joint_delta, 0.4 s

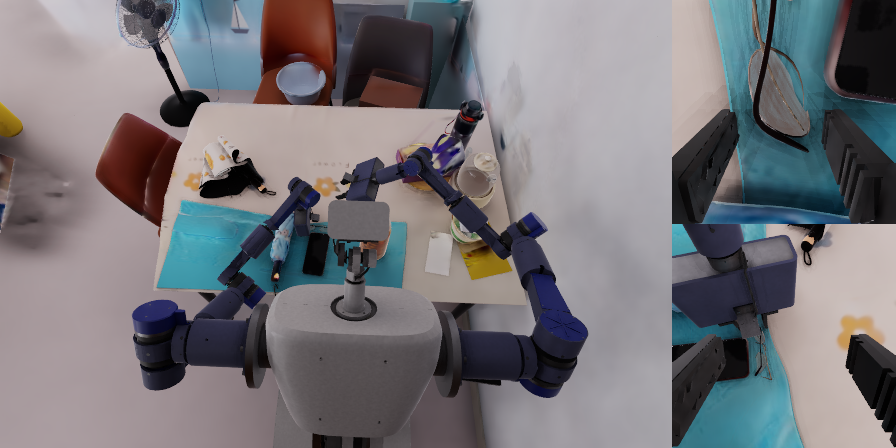R joints 9 80 37 -77 71 67 -28, 559 36 244, 17 70 -70, 97 -23 0, 55. L joints 3 102 -52 -62 -23 103 47, 528 169 27, 1 -6 -100, -100 -3 -1, 37. Camera -138 28 1286, 48 2 -88, 4 -100 0

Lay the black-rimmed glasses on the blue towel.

R500500500500500500500501 L504500503503503494499501
